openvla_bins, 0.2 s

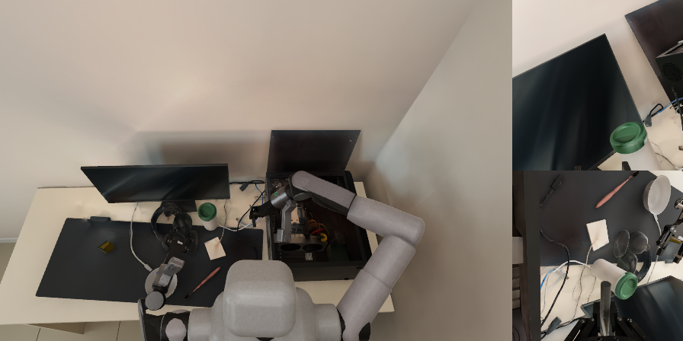R -9 172 1157, -58 45 68, -80 -18 -57, 11. L -282 238 1198, 24 -79 57, 86 45 25, 52. Camera 1333, 2 -53 -85

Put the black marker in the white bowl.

96 145 130 115 122 133 0 135 147 125 138 119 138 166
